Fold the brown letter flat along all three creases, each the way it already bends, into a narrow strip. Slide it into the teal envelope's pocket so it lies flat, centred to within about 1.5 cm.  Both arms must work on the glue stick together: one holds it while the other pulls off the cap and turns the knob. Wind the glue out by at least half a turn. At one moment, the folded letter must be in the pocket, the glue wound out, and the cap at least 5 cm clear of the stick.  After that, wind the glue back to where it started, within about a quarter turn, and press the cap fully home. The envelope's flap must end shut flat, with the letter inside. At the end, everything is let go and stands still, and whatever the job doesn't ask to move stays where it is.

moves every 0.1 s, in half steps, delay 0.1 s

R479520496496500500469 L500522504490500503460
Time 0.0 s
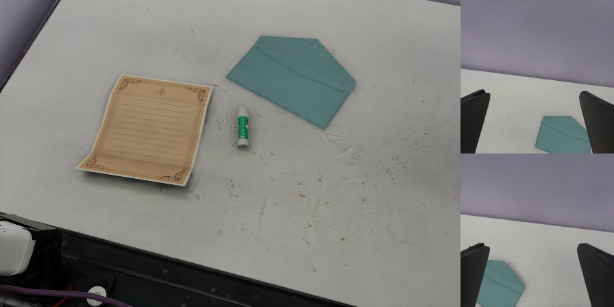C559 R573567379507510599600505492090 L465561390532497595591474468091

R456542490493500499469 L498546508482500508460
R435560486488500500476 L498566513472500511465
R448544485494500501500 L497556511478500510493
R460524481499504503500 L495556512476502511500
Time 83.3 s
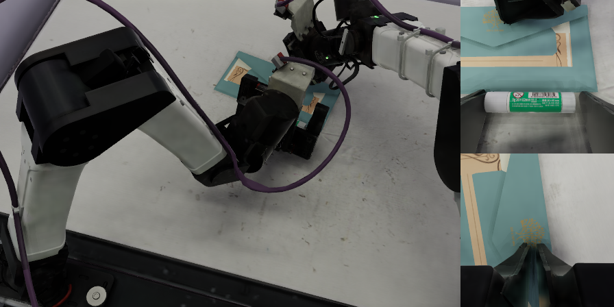C559 R529670400441568544558497581005 L528669376544538581588500453090

R499506494 L495510498
R499506494 L495510498
R495478503504498503500 L495510498
R491452512512496505500 L493510499
R486426519519496510500 L495510498
R482400529527494512500 L495510498
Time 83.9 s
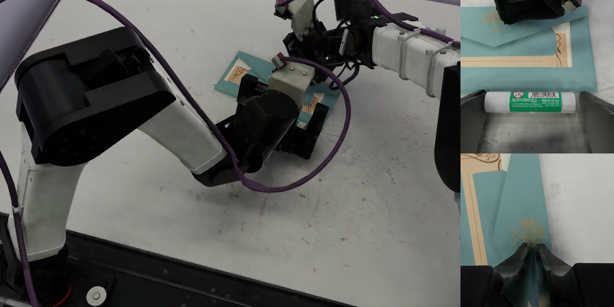C559 R529670398441569543558498582005 L528669376544538581588500453090

R508398518526500510500 L495510498
R536392512527508508500 L493510499
R548396512528512505500 L495510498
R561390514528516505500 L493502499
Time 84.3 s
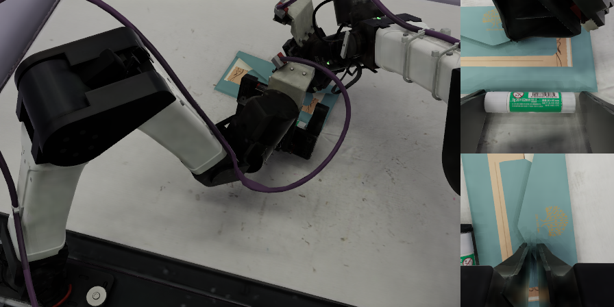C559 R529667390441570539557503582005 L528669376544538581588500453090

R574394521529520502500 L491496500
R569410530526520501500 L493494499
R576412526524522498500 L494494506
R577412523523522496500 L498494513
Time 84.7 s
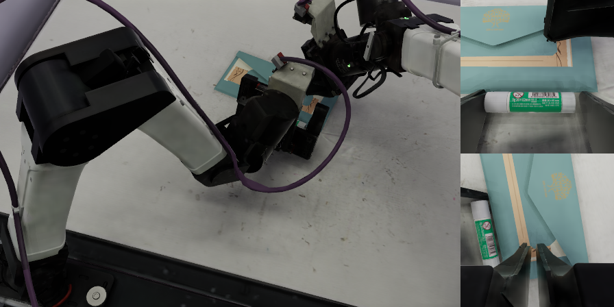C559 R536661385443571542563504578005 L528669376544538581588500453090

R571420520523520496500 L499494514
R578416516523520496500 L503494521
R584414515525522495500 L508494523
R574422518525520495500 L510494522
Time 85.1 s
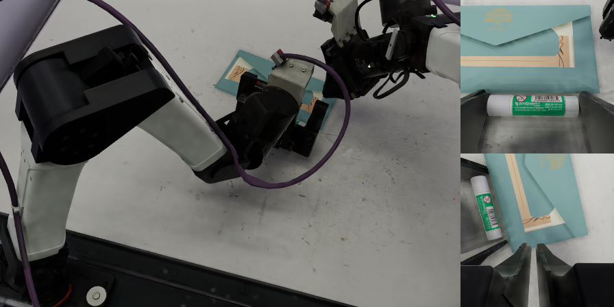C559 R544657378448574543568506573005 L527669378543539581589499454090

R580420515522522494500 L513494523
R581418514521522493500 L515494523
R574428518521520493500 L515494519
R581428510520522491500 L512482514
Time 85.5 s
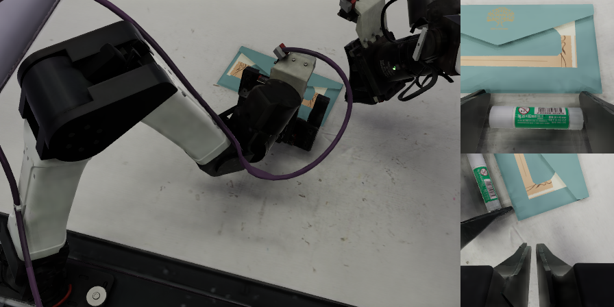C559 R553652372453576544574507567005 L528669381542540582589500454090

R585428505520522491500 L507472505
R575434511518518492500 L506470503
R570434502518520492500 L503440496
R562436493518522492500 L501412493
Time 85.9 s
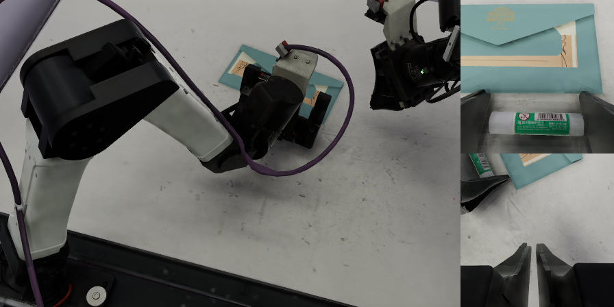C559 R560648366458579545579507561005 L528669381542541581589500454090

R551444497520518491500 L500406491
R545442486519520489500 L507404496494494490500
R538442481519522489500 L518408504488484479500
R533452489517520490500 L525412507491484475500
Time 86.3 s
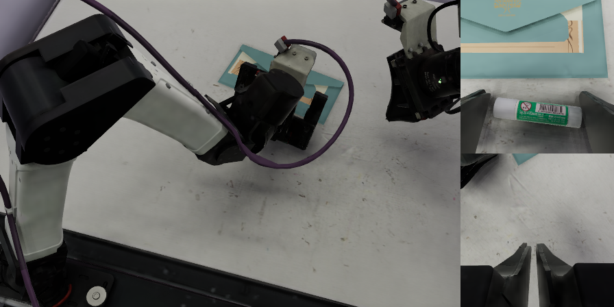C559 R564645354464582544584508554005 L525669378537552577590501457090

R529450482517522490500 L529406511489478472500
R525450479517522490500 L525404511488474470500
R520458487517520490500 L527402515492476470500
R518454479517520490500 L525398516490474469500
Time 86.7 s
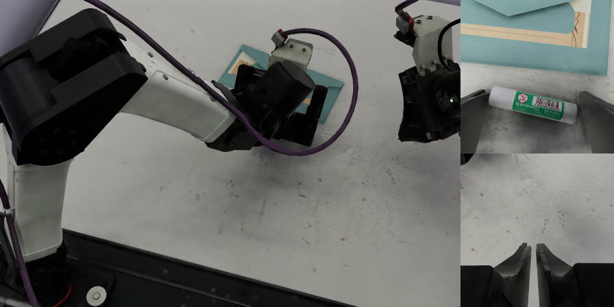C559 R565642344470585544588507547005 L525668377530561573594493467090

R517452477517522490500 L520402516487472468500
R516460484516520491500 L521402518491476471500
R517458477515522489500 L525402516490474469500
R518458474515522489500 L524408510485474469500
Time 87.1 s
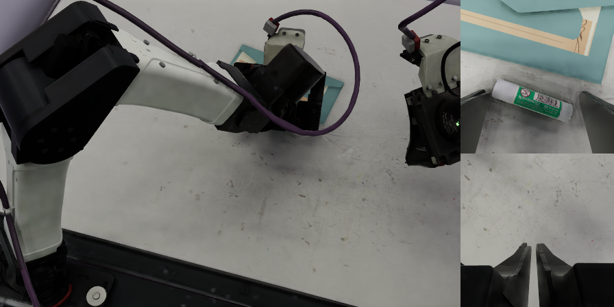C559 R565640335474586543591506541005 L524667378524567570597486479090

R518464483515520489500 L526410510489478472500
R518462479513520490500 L525414511488476470500
R515462482514522492500 L522422511487478473500
R515468482513520490500 L521428509488478475500
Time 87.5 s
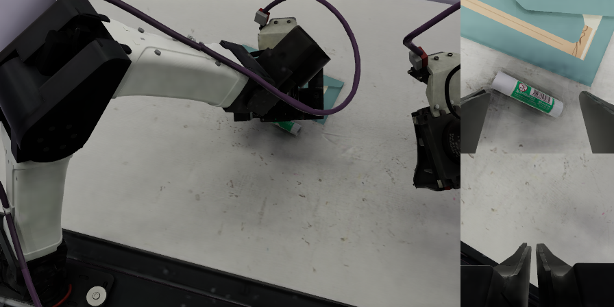C559 R565638323481589541594505534005 L524664377520575563597478496090

R514470501517516493500 L523430512494486478500
R515472523519512494500 L524438510490482478500
R515474542520510495500 L523444508483478478500
R511476549520506495500 L524446510481468479500
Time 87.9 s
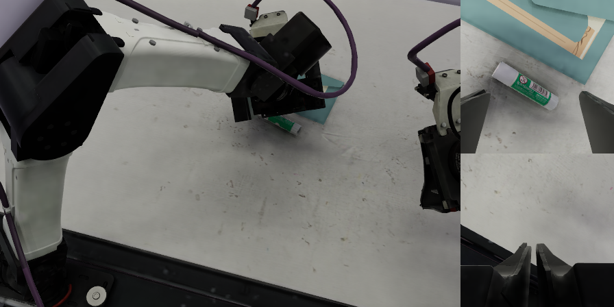C559 R566638318484590540595504530005 L523662377518580558596474506090

R511474551523506496500 L521450509482460480500
R509474552523504496500 L515460503483454486500
R507474553523504496500 L511466499482452489500
R505476550522502499500 L509468500483450491500
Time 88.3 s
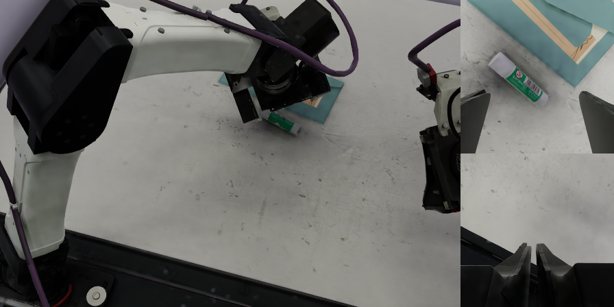C559 R567637319486590542596501528005 L524662377508587549591474533090

R501476543519502501500 L508470498484450493500
R499478535514500501500 L506472499484450493500
R498482524512500500500 L506472499484450493500
R501490513507500501500 L506476499483450494500
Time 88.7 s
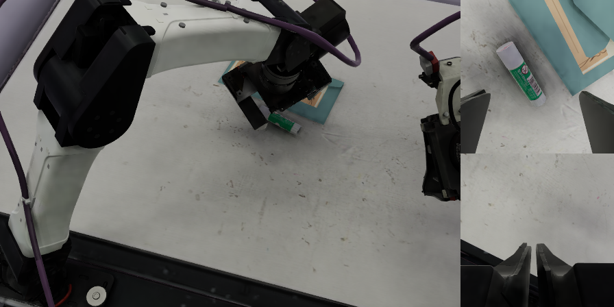C559 R566635324486587548596500528005 L523664375496592539580479557090

L504476500484450495500
L504478503484450495500
R500502496 L502478499482450496500
R499502494 L501480497482450496500
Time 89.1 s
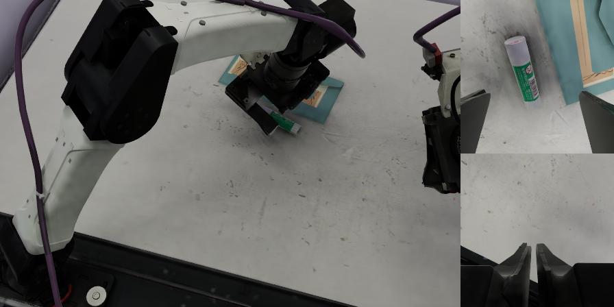C559 R567634325487586549596499528005 L523666375488595528565486575090

R499502494 L501478497482450496500
R499502494 L501474497488464495500
R499502494 L503468498495478496500
R499502494 L504464500500492496500
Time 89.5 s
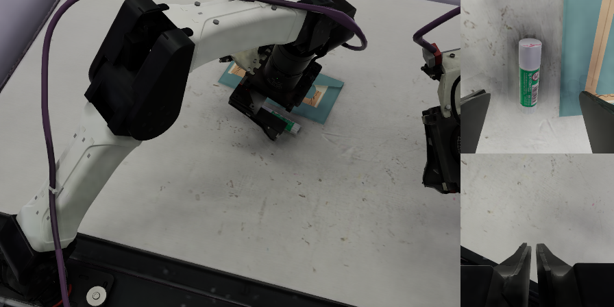C559 R567634325486586549596499528005 L522669375483597515548495588090

R499502494 L511460503504498495500
R500504496 L513462507506502494500
R500504496 L511464508508502493500
R500506496 L510468506506504494500
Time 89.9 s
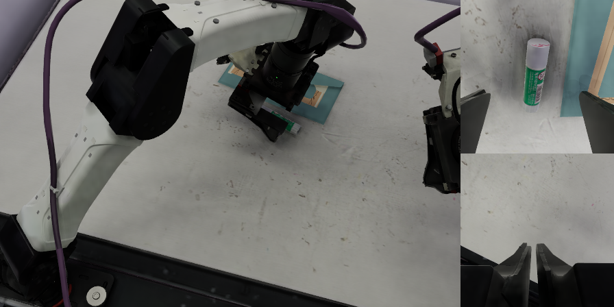C559 R567634324486586550596499528005 L522667374483597514546495589090

R500506496 L509472504506504494500
R500506496 L507474505506504494500
R500506496 L506478503505502497500
R500506496 L505480502505502497500
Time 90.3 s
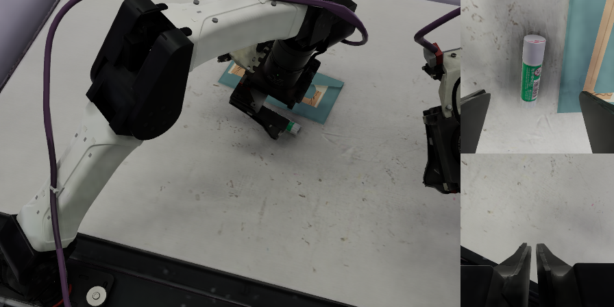C559 R567634324486586550596499528005 L522667375483597515546494589090

R498504497 L504480503505502497500
L501484502
L501488502
L501496502
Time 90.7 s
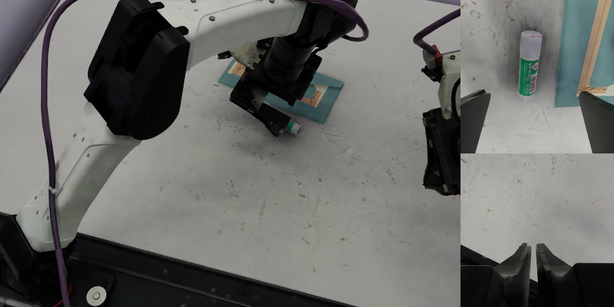C559 R567634324487586549596499528005 L523664375485597517546492588090

L498504501
L498508501
L498508501
L498508501
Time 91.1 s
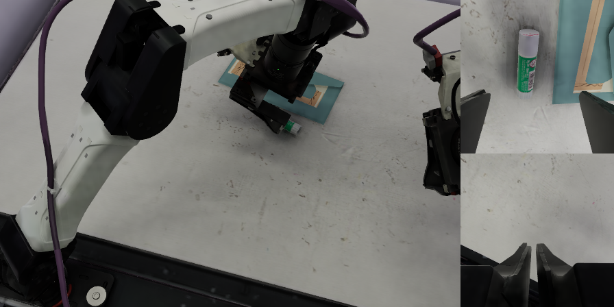C559 R567634324487586549596499528005 L523663376485597518546491588090

L499508498
L499508498
L499508498
L499508498
L499508498
L499508498
L494522497497512504460
L490534494498522505460
L490534494498522505461
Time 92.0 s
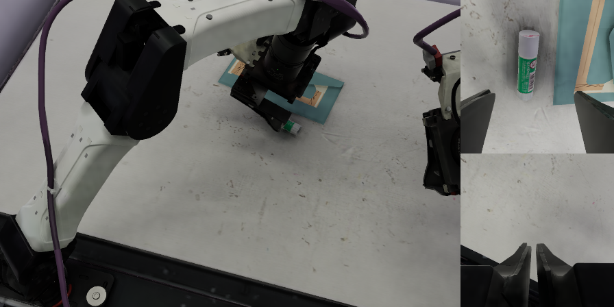C559 R567634324487586549596499528005 L522665375484597517549493587052

L496528497499518503489
L504514507502512499493
L507514508502508499500
L502514503
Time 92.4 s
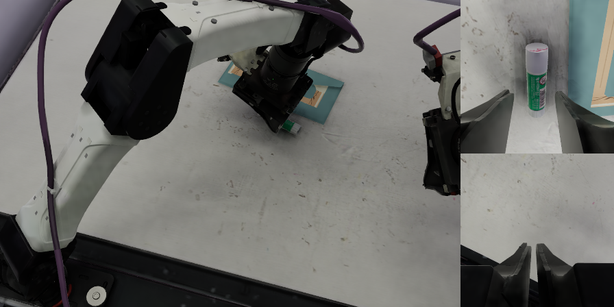C559 R567634324487586549596499528005 L521669374483597517556495583042

L501518502
L498524501
L498528501497500504500
L498530501
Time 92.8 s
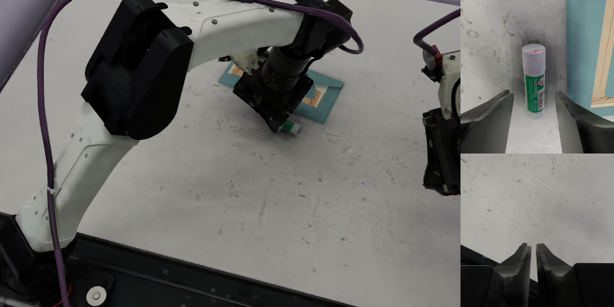C559 R567634324487586549596499528005 L521670374483597517557495582042

L501526502
L501526502
L501526502
L499526503
L499524503
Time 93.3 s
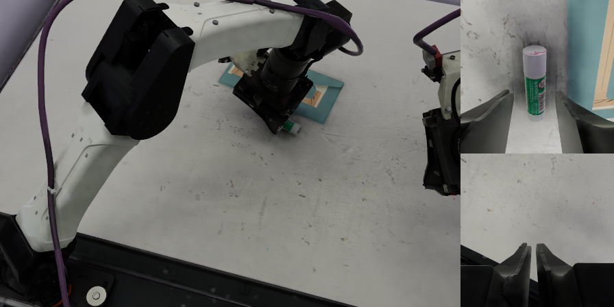C559 R567635324487586549596499528005 L521671374483597517557495582042

L501520502
L500512500
L501506502
L501506502
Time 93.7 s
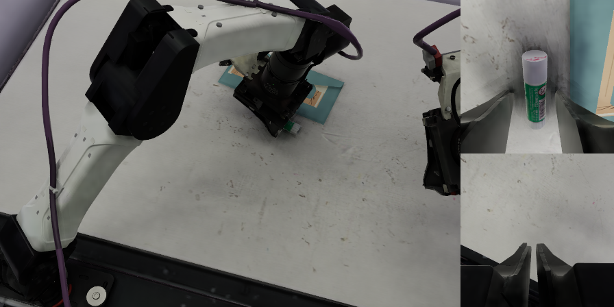C559 R567635324487586549596499528005 L521673374482597517557496582042

R500500500500500500540 L501506502500500500460
R500500500500500500540 L501506502500500500460
R500500500500500500540 L501504502500500500472
R500500500500500500514 L501504502500500500482
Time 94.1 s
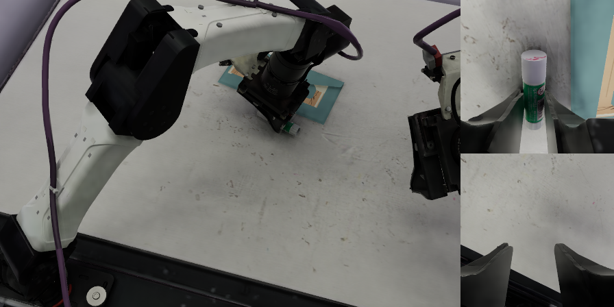C559 R567635324487586549596499528047 L521673374482597517557496582019

R501500502500500500509 L500504500500500500482
L501504502500500500482
L502504499
L500504500
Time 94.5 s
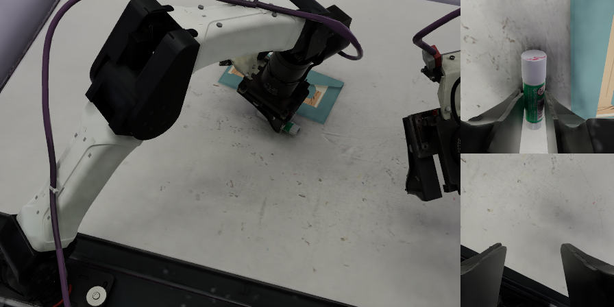C559 R567635324487586549596499528056 L521673374482597517557496582019

L499504498
L499488498500498500490
L499474498503496496490
L504444500507496492490
L510416501511496487490
L512396500514498483490
L519394501521512484490
L526392501528526484490
L532402500533540489490
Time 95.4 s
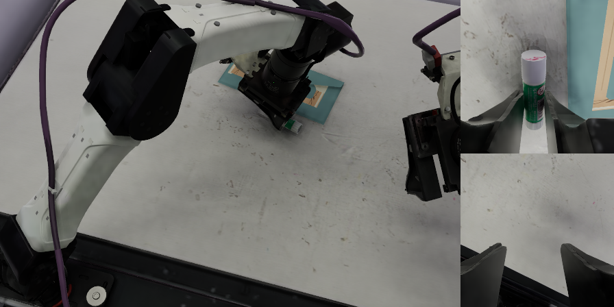C559 R567635324487586549596499528056 L523668375485597521559491580019

L534422499533548493490
L535438501534550495490
L535444505535552497490
L538438506537552496490
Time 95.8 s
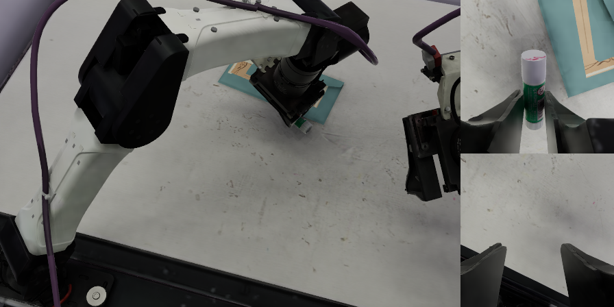C559 R567635324487586549596499528056 L527667373490594534576485563019

L543428508540552494490
L545422507542550493490
L545420507544550493490
L545420507545548495490
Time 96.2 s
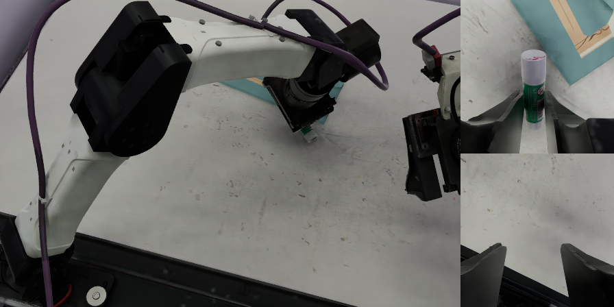C559 R567635324487586549596499528056 L532667371497588547590481540019

L542420506548548496490
L540418505548546496490
L540416505548546496490
L540408505550544495490
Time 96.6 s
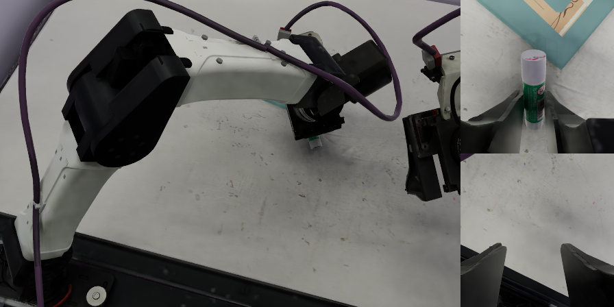C559 R567635324487586549596499528056 L536667369505580559597483515019

L541404504553542496490
L537402500554540497490
L537400496554538497490
L531400494555536496490
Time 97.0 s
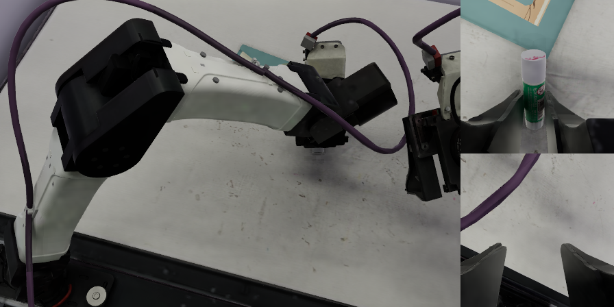C559 R567635324487586549596499528056 L540665365515569571599489490019

L526398493555536496490
L519396489556532498490
L515390487558528497490
L511388482560526496490
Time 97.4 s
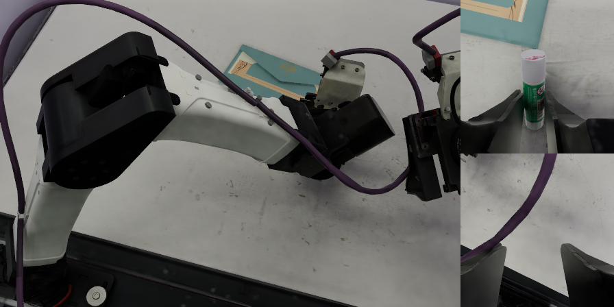C559 R567635324487586549596499528056 L540663361524556580595502470019

L503388477561524498490
L491388475559520499490
L485386474559516499490
L469388469559512499490
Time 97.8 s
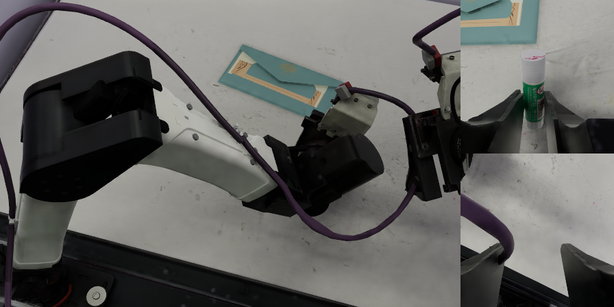C559 R567635324487586549596499528056 L537660354531539587588521458019

L457390464559508499490
R482496508494490506500 L443396463555504499490
R462494514490480510500 L436400463552500498490
R455494518486476512500 L443404472542498493490
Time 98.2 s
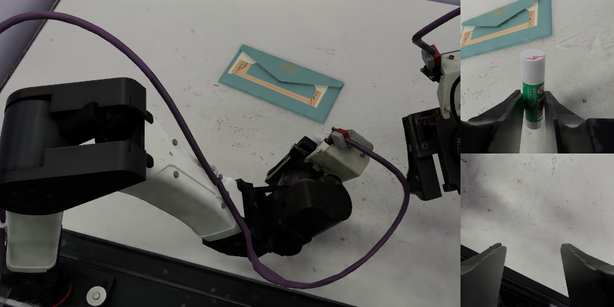C559 R565634326484587547595501531056 L527656346535519592580545460019

R450496512485472513500 L437412473536494491490
R446498505483470514500 L432418474532492491490
R442494503483468514500 L421426469530492492490
R453496499486474512500 L441432476522494490490
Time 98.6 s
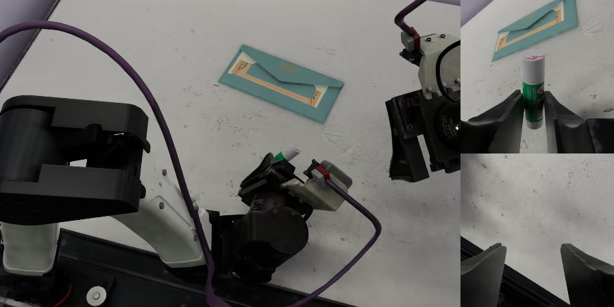C559 R559633330475588540591508540056 L518653341534508594576557468019

R445496501483468514500 L465438487514494483490
R435496502479462516500 L490444499507496480490
R419492511475456521500 L497454502503498480490
R412494511472452523500 L500466500500500484490
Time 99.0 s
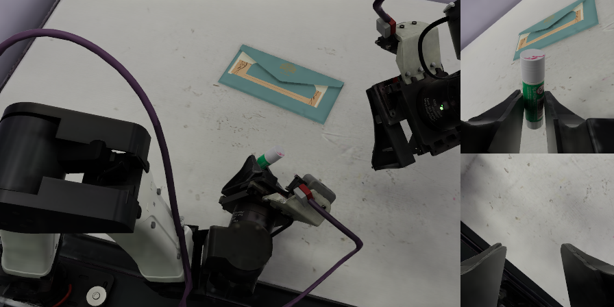C559 R552632334465589530584516552056 L514649339532502595577557473019

R412494503470452524500 L500472500499502487490
R413490501471450526500 L502474499499502487490
R416490494469450527500 L503474501500502488490
R419490490469450527500 L504476500499502489490
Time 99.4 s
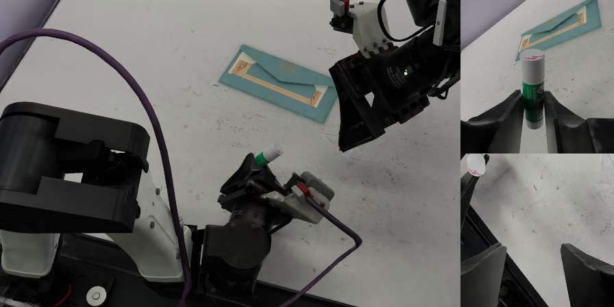C559 R540631341452587512570529566056 L513647339531501595579556474019

R418494484472462520500 L504484500500502491490
R421496478478474514500 L504492500
R429496471483484510500 L503502501
R441494476486490508500 L502508499
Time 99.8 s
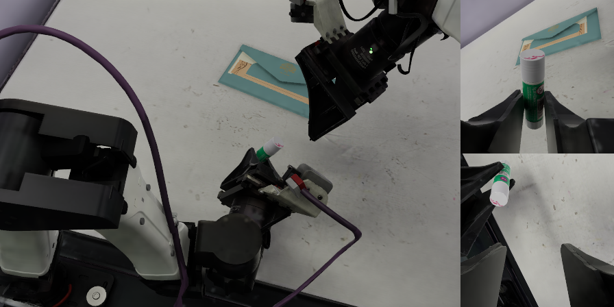C559 R529632343446584499557538573056 L513644339531499595582551474019

R452494484488496507500 L500508500
R466498485487500505500 L500508500
R471506482486500503500 L500508500
R473508481487500505500 L502506499
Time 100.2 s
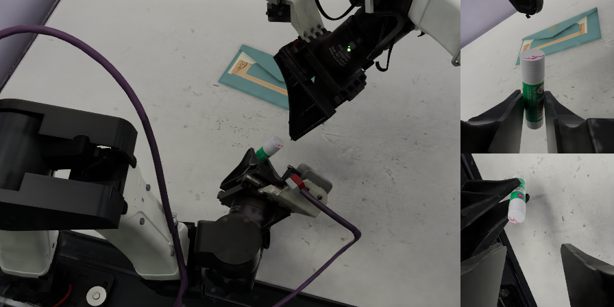C559 R524632343445584497555539574056 L513644339531499595581552474019

R474510482489500504500 L502506499
R472512483490500506500 L502506499
R471516484491500505500 L502506499
R472520483489500504500
